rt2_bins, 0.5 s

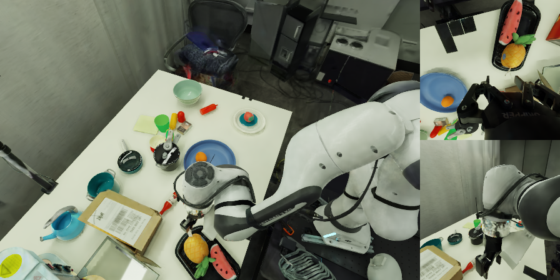R 484 267 146, 4 7 -100, 20 98 7, 72. Camera 349 433 955, 25 -51 -83, -90 -44 0

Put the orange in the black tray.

0 149 83 127 125 127 152 46
